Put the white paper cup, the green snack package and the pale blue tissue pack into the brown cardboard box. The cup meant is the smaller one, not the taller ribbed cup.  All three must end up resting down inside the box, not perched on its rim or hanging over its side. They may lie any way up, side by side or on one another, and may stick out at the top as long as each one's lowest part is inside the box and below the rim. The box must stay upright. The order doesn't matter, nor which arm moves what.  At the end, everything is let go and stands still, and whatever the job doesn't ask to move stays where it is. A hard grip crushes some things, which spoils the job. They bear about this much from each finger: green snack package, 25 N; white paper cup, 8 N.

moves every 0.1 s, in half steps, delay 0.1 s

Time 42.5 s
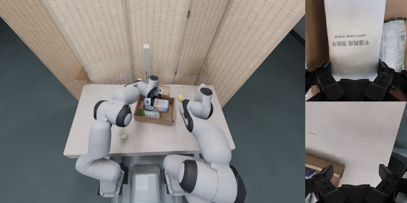C557 R577735365500600500521500402085e550634255 L503777426499600496483496401075e446663337

L498508500
L498506500
L498506500
L500506498
L500504498
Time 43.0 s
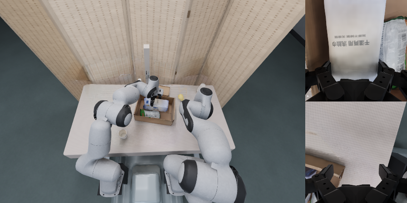C557 R577735365500600500521500402085e550634255 L503778427499600497482497402075e446663337

L500504498
L500504498
hold
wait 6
L502500498500500500514
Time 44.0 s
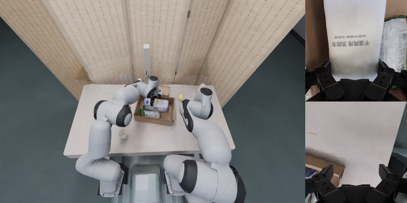C557 R577735365500600500521500402085e550634255 L502778427499600497482497402075e446663337

L502498498500498500510
L502498498500498500510
L502498498500498500505
L502494500
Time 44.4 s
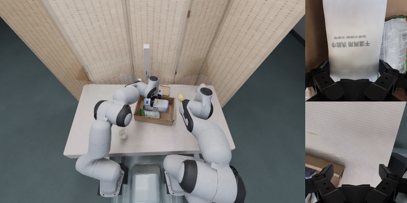C557 R577735365500600500521500402085e550634255 L502779426499600496482496402085e446663337

L502494500
L502492500
L502488500
L502476500
L502462500
L498440496
L494418492500494500500
L483402481500488502500
